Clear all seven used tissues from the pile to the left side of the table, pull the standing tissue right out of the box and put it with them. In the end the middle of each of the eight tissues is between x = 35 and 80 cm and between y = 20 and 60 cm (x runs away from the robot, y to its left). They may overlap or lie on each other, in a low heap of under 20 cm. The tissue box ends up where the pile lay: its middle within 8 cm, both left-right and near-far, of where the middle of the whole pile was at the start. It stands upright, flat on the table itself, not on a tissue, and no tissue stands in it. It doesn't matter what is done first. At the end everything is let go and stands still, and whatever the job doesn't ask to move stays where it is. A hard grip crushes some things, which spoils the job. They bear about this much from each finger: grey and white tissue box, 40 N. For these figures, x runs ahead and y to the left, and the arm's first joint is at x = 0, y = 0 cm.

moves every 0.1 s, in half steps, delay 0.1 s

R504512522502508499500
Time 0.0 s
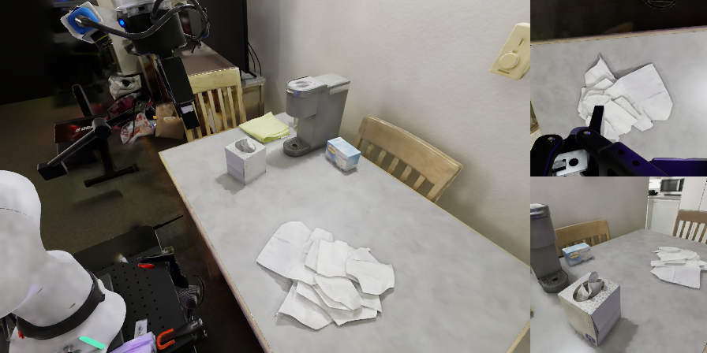C541 R467562354518596480460526588088e363509293

R507524544504516501500
R512542579506528500500
R518558609511538501500
R525566630511546503500
R532568638513550503500
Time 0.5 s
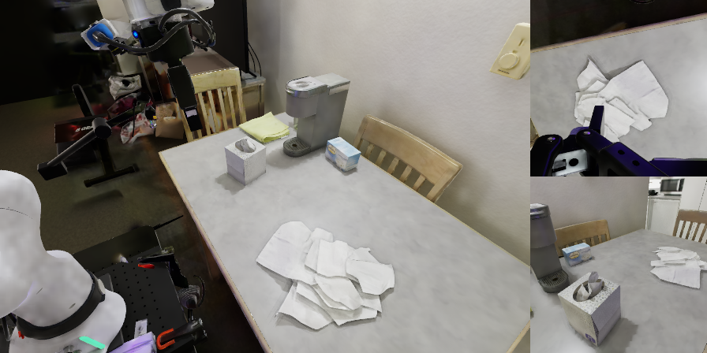C541 R467568364516597481472524593088e368507297

R535568644514552505494
R536568648514554505494
R534568648514554505495
R533566651514554505500
R533566651516554506500
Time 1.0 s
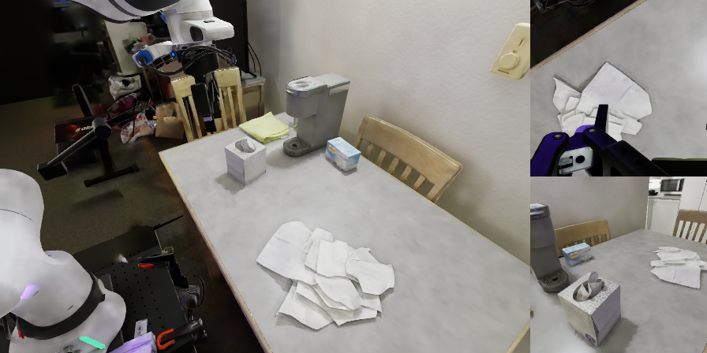C541 R472583389511598483502517599082e384501312

R531566653516554506500
R533566653516554506500
R533568653516554506500
R537568652514554505495
R539570649513554503495
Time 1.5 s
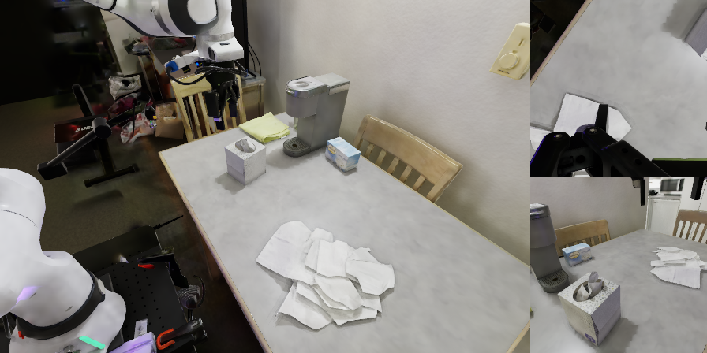C541 R475596414504599490534508594081e405500325

R535564636513554503495
R530558624513554503500
R528562617511546503500
R527568613509536502500
R526580607506528500500
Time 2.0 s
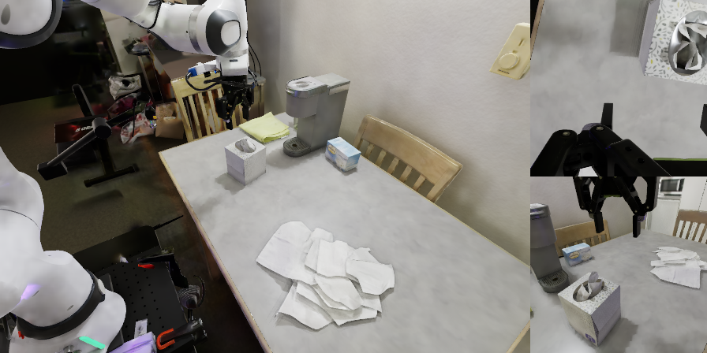C541 R479609436500600497562502579075e425507337

R526590601504524501500
R525578580504518501500
R522562562504514499500
R521534540504510499500
R517510525501506498500
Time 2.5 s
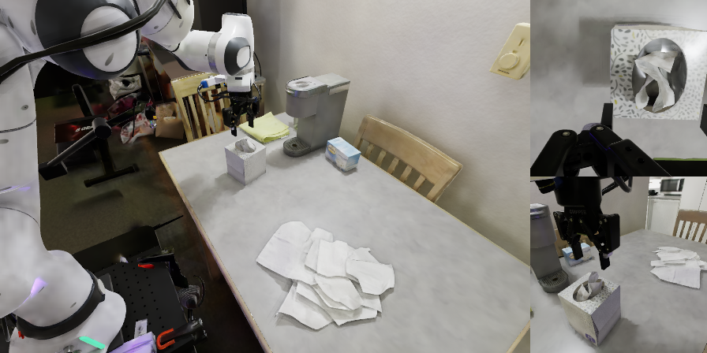C541 R481624450498600499570502571075e436517347

R514494515
R513490511
R510490508
R510494506
R507496502
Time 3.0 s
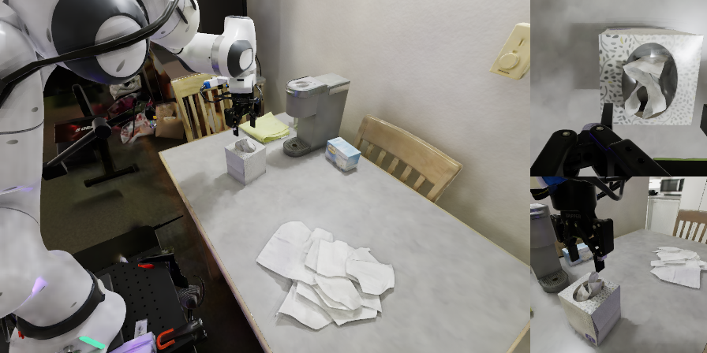C541 R482625452499600500571501570075e437518348

R504498501
hold
hold
hold
hold
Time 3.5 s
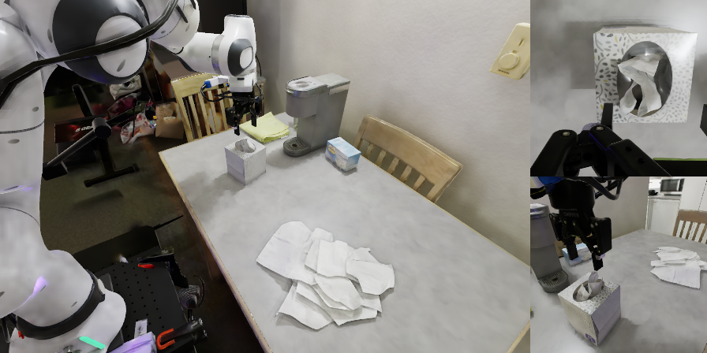C541 R483625452500600500572500569075e437519349

hold
hold
R498508499
R496516499
R496522499500498500500
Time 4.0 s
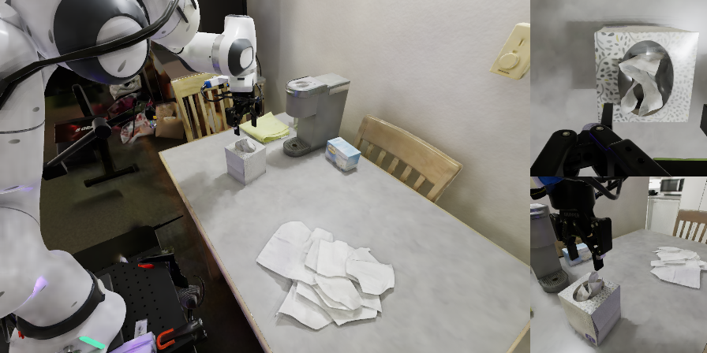C541 R483625452499600499572501569075e437519349

R496528499
R496530499502496499500
R496524501
R499524502
R499524502
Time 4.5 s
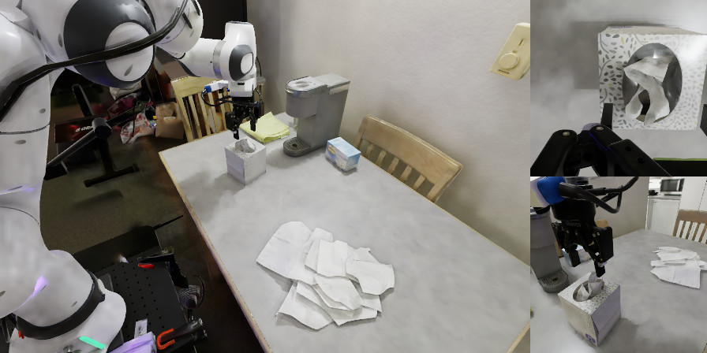C541 R482629452499600498571503570075e438520350

R499528502505498497500
R499530502
R498532501
R498530501
R498528501
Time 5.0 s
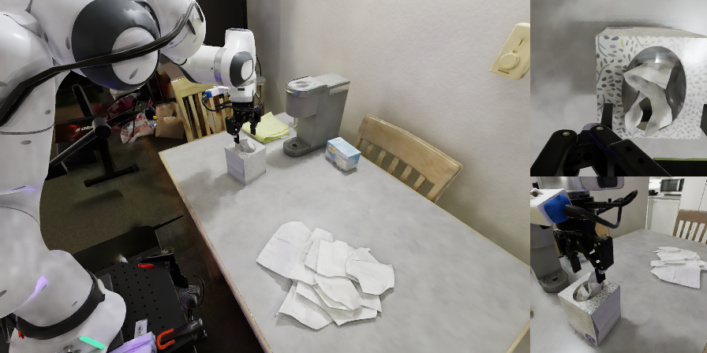C541 R482634452499600498571502571075e439522351

R498526501
R499524502
R499518502
R499516502
R500516500
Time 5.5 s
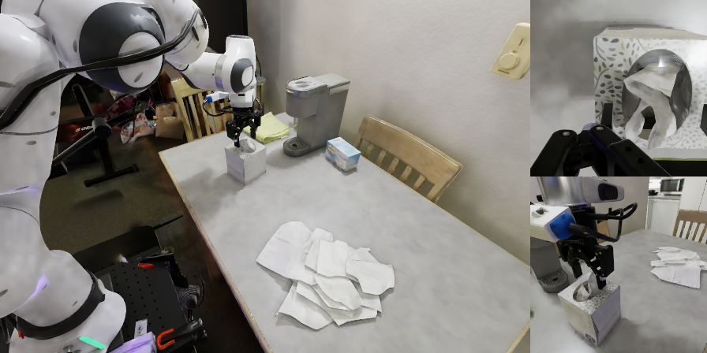C541 R482637452499600498571502571075e440523352

R500512500504500499460
R498510501504500499460
R499506502506500498460
R499504502506500498460
R499502502506500498460
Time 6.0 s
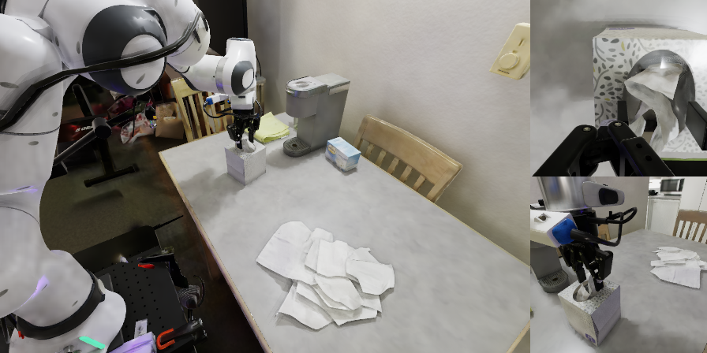C541 R482639452499600498571503571049e441523352

R499502502506500498460
R498502499504500499465
R498502494502500499473
R498502492500500500478
R498502492500500500480
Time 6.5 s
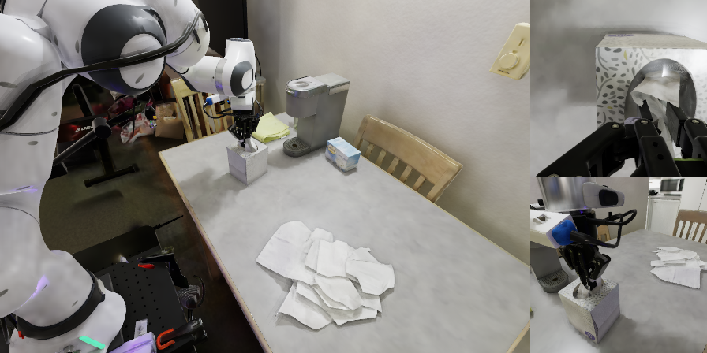C541 R482639453500600500570500571020e440523352

R498502492500500500481
R498502492498500501482
R498502494498500501482
R498502494
R498502494
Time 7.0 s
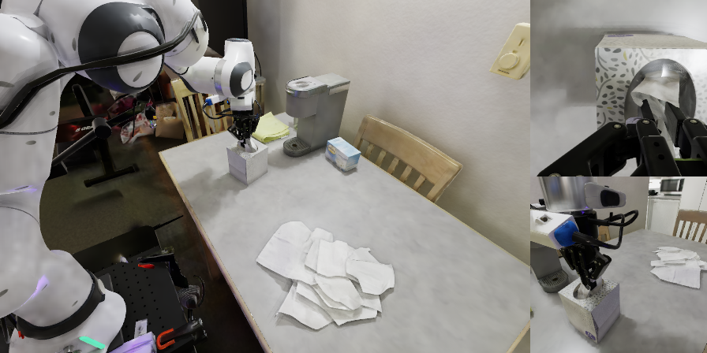C541 R482639453500600500570500571018e440523352

R498502494
R498502494
R499502496
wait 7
R499476496
R499450496
R495418503
R489388515
R464400559
R441424598
